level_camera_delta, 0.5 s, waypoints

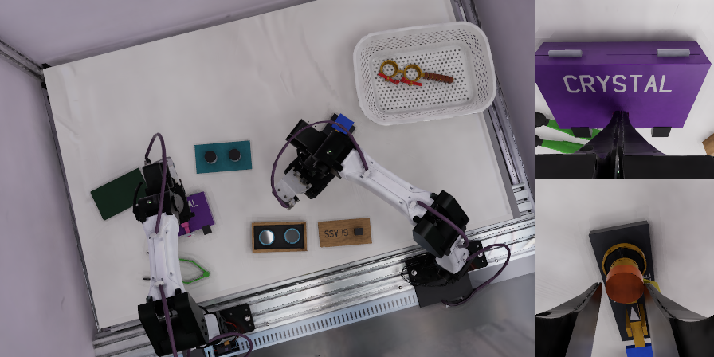R 111 1241 130, -25 94 -21, -70 -3 71, 35. L -213 1268 17, -3 100 8, 94 1 33, 0. Camera 1322, 0 100 9, 100 0 0

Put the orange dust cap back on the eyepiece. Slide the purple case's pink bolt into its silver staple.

R500503500499501499490 L500501500500500500500
